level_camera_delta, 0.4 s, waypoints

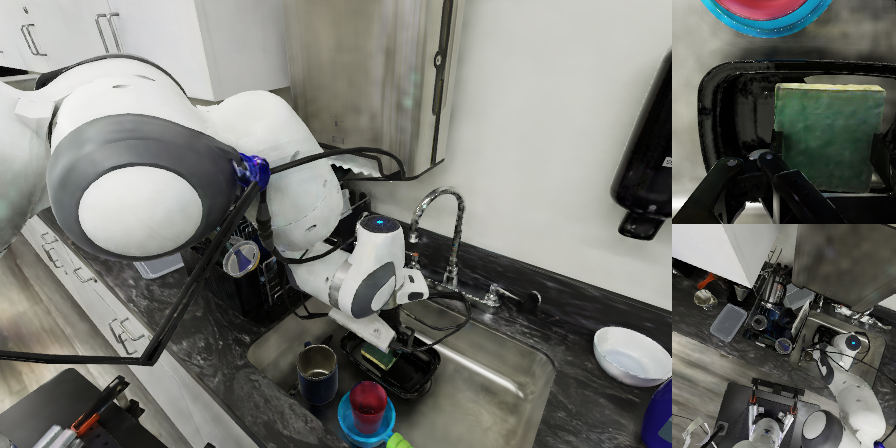R 88 643 539, 7 99 7, -74 0 67, 64. Camera 742, -2 51 86, 100 4 0

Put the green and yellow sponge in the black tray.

R512557518499499500460
